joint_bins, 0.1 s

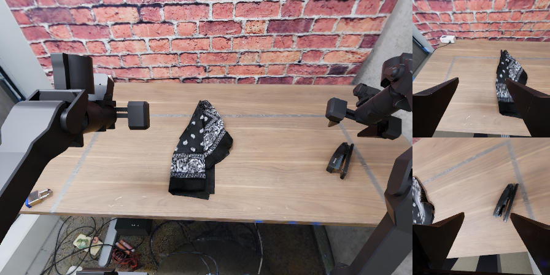R joints -22 112 111 -70 -11 -2, 419 -383 180, 36 6 -93, -28 -94 -17, 86. L joints 0 69 74 -43 -1 0, 354 253 285, 79 2 -61, 2 -100 -1, 85. Camera -54 18 633, 69 3 -72, 3 -100 -1

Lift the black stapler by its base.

119 146 146 116 123 128 255 128 128 128 128 128 128 252
